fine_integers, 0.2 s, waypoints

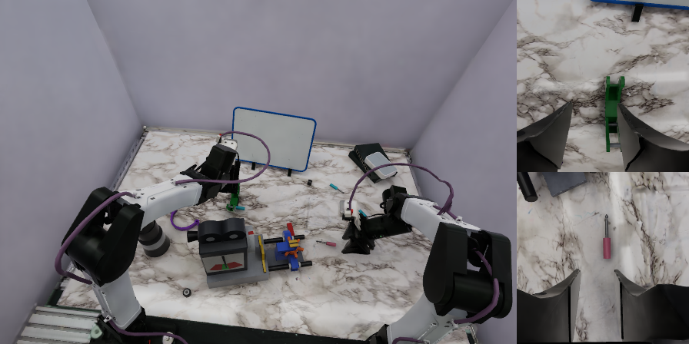R 293 -248 56, 4 71 -70, 99 -11 -6, 40. L 443 140 107, 77 -4 -64, -5 -100 0, 52. Camera -77 5 810, 63 4 -78, 9 -100 3
29271,-24832,5577,-18696,-16219,-7176,3978,44285,14029,10698,28249,-717,13252,5235

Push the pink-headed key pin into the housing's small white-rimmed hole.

30311,-24276,6374,-18188,-16142,-8288,4018,44286,14030,10696,28255,-720,13255,5262
